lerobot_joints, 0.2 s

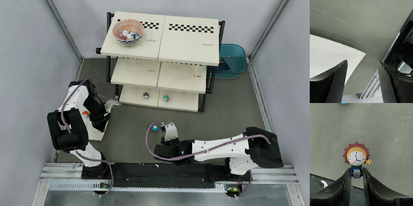R joints 84 86 49 -33 37 60, 106 -18 69, 61 21 -76, 31 -95 -2, 19. L joints 9 94 68 -82 20 76, 204 314 100, -24 -38 -89, -84 -38 39, 53. Camera -145 21 958, 49 3 -87, 2 -100 -3
{"right_j1.pos": 84.3, "right_j2.pos": 86.0, "right_j3.pos": 49.0, "right_j4.pos": -32.9, "right_j5.pos": 37.1, "right_j6.pos": 59.7, "right_grip.pos": 22, "left_j1.pos": 9.3, "left_j2.pos": 94.2, "left_j3.pos": 68.1, "left_j4.pos": -81.6, "left_j5.pos": 19.8, "left_j6.pos": 75.6, "left_grip.pos": 61}

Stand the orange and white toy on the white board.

{"right_j1.pos": 83.1, "right_j2.pos": 89.5, "right_j3.pos": 51.6, "right_j4.pos": -14.8, "right_j5.pos": 32.9, "right_j6.pos": 39.0, "right_grip.pos": 0, "left_j1.pos": 5.3, "left_j2.pos": 96.9, "left_j3.pos": 68.6, "left_j4.pos": -86.6, "left_j5.pos": 34.8, "left_j6.pos": 61.7, "left_grip.pos": 62}
